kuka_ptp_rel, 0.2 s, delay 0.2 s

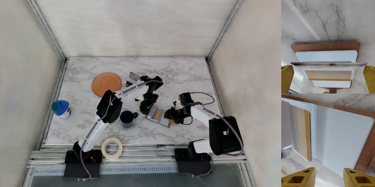R joints 11 80 33 -31 -31 28, 213 -181 39, 10 53 -84, -24 -81 -53, 32. L joints -48 139 122 -71 12 -109, 285 -77 47, -16 -15 -98, 86 -50 -6, 84. Camera -160 16 970, 51 -3 -86, -2 -100 2

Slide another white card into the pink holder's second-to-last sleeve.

R: PTP_REL {A1 1.15, A2 0.47, A3 -0.26, A4 1.31, A5 0.82, A6 1.56}
R: GRIP(32.1)
L: PTP_REL {A1 0.21, A2 -0.08, A3 -0.15, A4 0.15, A5 -0.21, A6 0.00}
L: GRIP(78.5)
